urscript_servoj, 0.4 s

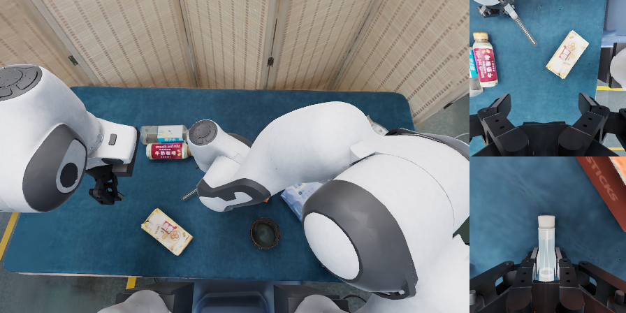R joints 6 29 27 -129 -34 152 69, 430 57 22, 3 -3 -100, -81 -59 -1, 19. L joints -1 -40 0 -154 0 112 44, 324 250 301, -3 0 -100, -100 0 3, 85. Camera 142 -19 868, 39 2 -92, 2 -100 -1
servoj([0.1107, 0.5113, 0.4691, -2.2541, -0.5854, 2.6557, 1.2094]) # right
rq_move(198) # right
servoj([-0.0102, -0.6925, 0.0033, -2.6881, 0.0050, 1.9600, 0.7751]) # left
rq_move(0) # left

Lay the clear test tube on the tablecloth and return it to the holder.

servoj([-0.0313, 0.2357, 0.6568, -2.3296, -0.3765, 2.4770, 1.0719]) # right
rq_move(254) # right
